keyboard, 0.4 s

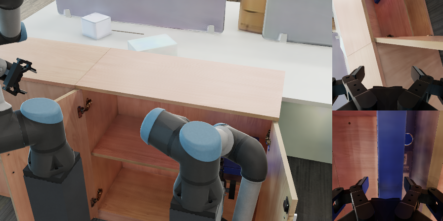R 254 1271 1451, 22 0 98, 1 100 0, 66. L -555 832 1466, 43 69 58, -42 72 -55, 85. Camera 1336, 0 55 83, 100 0 0

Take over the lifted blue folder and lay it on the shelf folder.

R> a6 r1 s21 e5 x1 L> a1 f22 w4 k2 e7 j2 x59
